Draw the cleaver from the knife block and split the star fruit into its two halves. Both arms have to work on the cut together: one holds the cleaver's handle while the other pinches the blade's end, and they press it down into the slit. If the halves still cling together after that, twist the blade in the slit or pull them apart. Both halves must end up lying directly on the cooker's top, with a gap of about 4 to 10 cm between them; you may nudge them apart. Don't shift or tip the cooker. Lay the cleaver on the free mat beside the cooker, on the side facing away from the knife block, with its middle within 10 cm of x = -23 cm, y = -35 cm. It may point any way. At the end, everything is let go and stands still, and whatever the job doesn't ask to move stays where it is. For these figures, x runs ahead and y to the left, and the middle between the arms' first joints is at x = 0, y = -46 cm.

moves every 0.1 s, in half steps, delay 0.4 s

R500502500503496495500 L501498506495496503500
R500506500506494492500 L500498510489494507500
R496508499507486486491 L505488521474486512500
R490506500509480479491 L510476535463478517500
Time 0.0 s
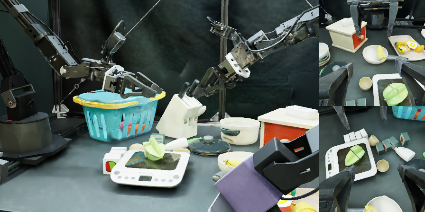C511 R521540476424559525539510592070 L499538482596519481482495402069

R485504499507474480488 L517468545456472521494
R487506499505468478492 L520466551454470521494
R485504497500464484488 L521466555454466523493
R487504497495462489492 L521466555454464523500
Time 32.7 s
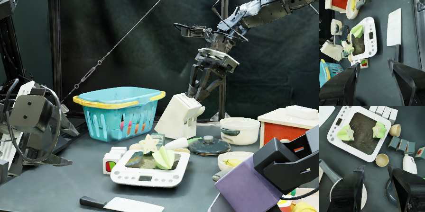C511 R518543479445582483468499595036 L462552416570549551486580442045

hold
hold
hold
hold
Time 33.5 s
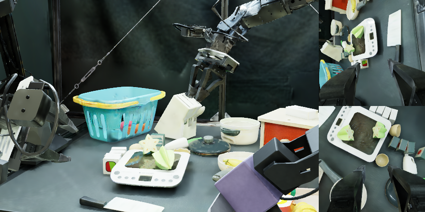C511 R518543479445582483468499595036 L461550415570550550486579441045

hold
hold
hold
hold
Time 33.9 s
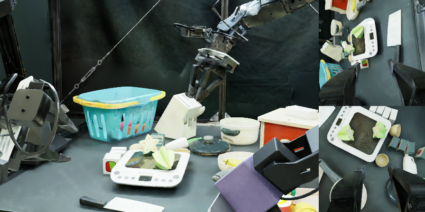C511 R518543479445582483468499595036 L461550415570550550486579441045

hold
hold
hold
hold
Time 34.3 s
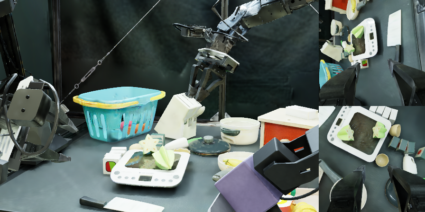C511 R518543479445582483468499595036 L461550415570550550486579441045

done
